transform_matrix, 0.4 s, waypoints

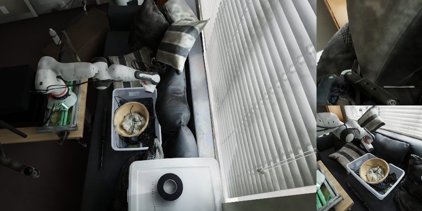R 743 392 301, 35 93 11, 87 -28 -39, 85. Camera 660 -790 1707, 2 45 -89, 100 -6 0
matrix: 0.333 0.875 0.353 0.743 -0.237 -0.284 0.929 0.392 0.913 -0.393 0.113 0.301; gripper: 0.085

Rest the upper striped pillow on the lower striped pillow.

matrix: 0.343 0.881 0.326 0.740 -0.243 -0.253 0.937 0.395 0.908 -0.400 0.127 0.303; gripper: 0.044
